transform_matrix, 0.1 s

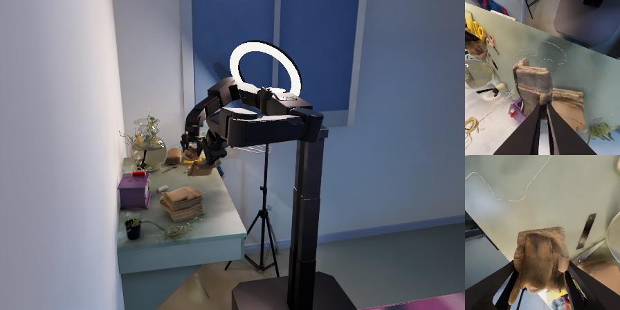R 487 -298 94, 12 18 -98, 83 -56 0, 66. L 457 60 181, 16 -38 -91, -30 86 -41, 8. Base. Camera 716 1665 807, -20 -92 -34, -98 21 0
right matrix: 0.549 0.827 0.122 0.487 0.807 -0.563 0.180 -0.298 0.218 -0.001 -0.976 0.094; gripper: 0.066
left matrix: -0.940 -0.301 0.160 0.457 -0.340 0.859 -0.382 0.060 -0.023 -0.414 -0.910 0.181; gripper: 0.008
base: 0.000 0.000 0.000

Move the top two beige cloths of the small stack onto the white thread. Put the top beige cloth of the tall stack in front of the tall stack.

right matrix: 0.564 0.814 0.135 0.484 0.794 -0.580 0.179 -0.276 0.225 0.006 -0.974 0.092; gripper: 0.061
left matrix: -0.974 -0.201 0.107 0.456 -0.227 0.883 -0.412 0.056 -0.012 -0.425 -0.905 0.166; gripper: 0.000
